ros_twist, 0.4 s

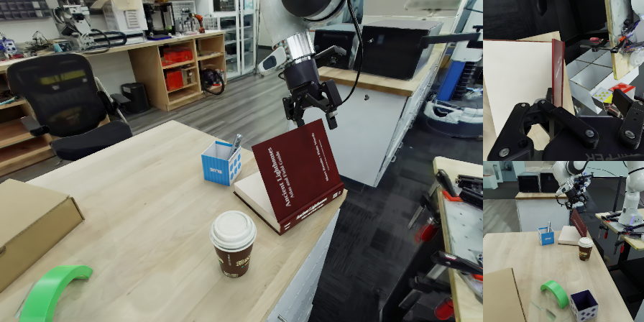R 471 60 198, -46 19 -87, -79 35 50, 88. Camera 377 606 472, 41 -72 -56, -88 -48 -2

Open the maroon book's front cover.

twist: {linear: {x: -0.101, y: 0.045, z: 0.024}, angular: {x: 0.00, y: 0.00, z: 0.00}}
gripper: {position: 0.088}
